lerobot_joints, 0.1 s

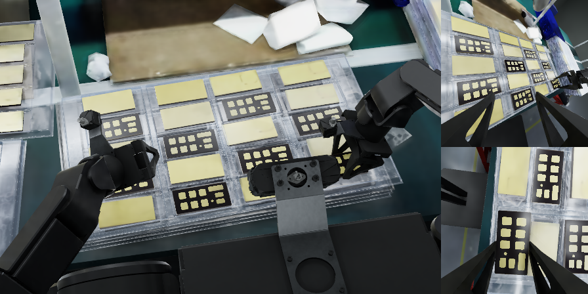R joints -56 38 67 -63 -30 71 27, 462 -210 41, -5 42 -91, 99 12 0, 54. L joints 22 -41 -37 109 78 28 -37, 461 169 128, 63 -52 -58, -18 -82 54, 70. Camera -355 150 1170, 62 -10 -78, -16 -99 0
{"right_j1.pos": -56.2, "right_j2.pos": 38.2, "right_j3.pos": 67.3, "right_j4.pos": -62.7, "right_j5.pos": -29.8, "right_j6.pos": 71.1, "right_j7.pos": 26.6, "right_grip.pos": 54, "left_j1.pos": 22.5, "left_j2.pos": -40.5, "left_j3.pos": -36.8, "left_j4.pos": 108.6, "left_j5.pos": 77.6, "left_j6.pos": 28.1, "left_j7.pos": -36.8, "left_grip.pos": 70}

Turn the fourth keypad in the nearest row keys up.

{"right_j1.pos": -55.4, "right_j2.pos": 38.9, "right_j3.pos": 67.4, "right_j4.pos": -63.3, "right_j5.pos": -28.5, "right_j6.pos": 70.7, "right_j7.pos": 25.7, "right_grip.pos": 44, "left_j1.pos": 21.4, "left_j2.pos": -41.6, "left_j3.pos": -37.4, "left_j4.pos": 110.2, "left_j5.pos": 75.1, "left_j6.pos": 29.3, "left_j7.pos": -35.2, "left_grip.pos": 70}
